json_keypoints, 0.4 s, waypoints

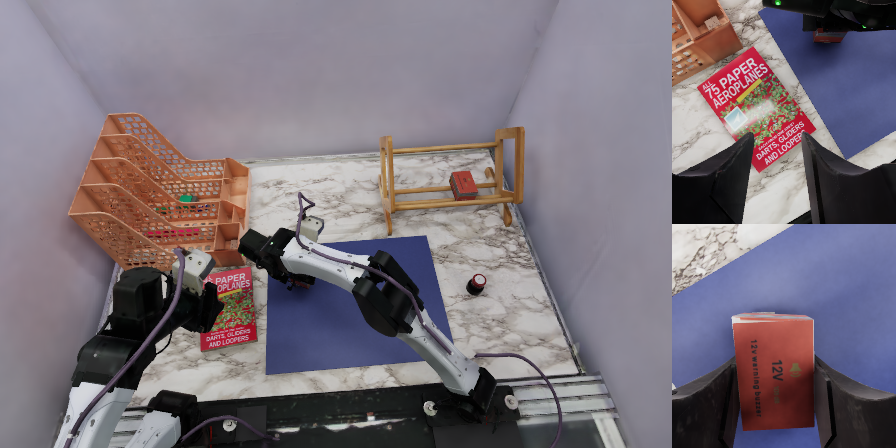R 353 45 37, 56 -31 -77, -45 -89 3, 55. L 205 227 201, 70 -40 -59, -49 -87 0, 42. Camera -127 -18 934, 56 -2 -83, -7 -100 -2
{"right": {"points": [285.6, 81.5, 129.9, 369.6, 78.0, 36.4, 335.6, 11.2, 38.4]}, "left": {"points": [121.0, 275.2, 271.2, 190.2, 200.2, 200.8, 220.7, 254.3, 200.5]}}

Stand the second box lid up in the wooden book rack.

{"right": {"points": [270.1, 49.6, 201.5, 352.0, 43.3, 108.2, 323.7, -14.8, 109.7]}, "left": {"points": [121.2, 275.2, 271.3, 190.5, 200.1, 201.0, 221.0, 254.2, 200.7]}}
